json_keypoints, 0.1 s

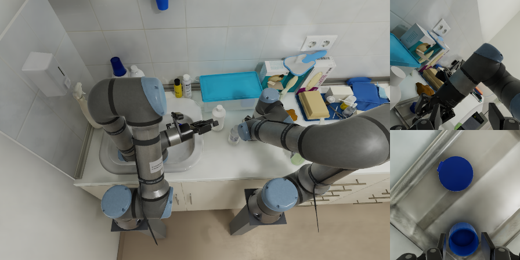R 373 -316 26, -1 0 -100, -71 -71 1, 45. L 320 -84 230, 34 -94 0, -67 -24 71, 60. Camera -195 12 1015, 52 -1 -85, -4 -100 -1
{"right": {"points": [374.0, -316.2, 145.9, 396.2, -293.4, 25.7, 350.3, -339.3, 26.1]}, "left": {"points": [279.6, 28.6, 230.6, 293.6, -94.1, 258.5, 347.1, -74.6, 201.8]}}

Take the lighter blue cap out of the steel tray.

{"right": {"points": [375.0, -316.3, 140.9, 397.2, -293.4, 20.7, 351.2, -339.5, 21.1]}, "left": {"points": [279.5, 28.5, 230.6, 293.4, -94.1, 258.6, 346.9, -74.7, 202.0]}}
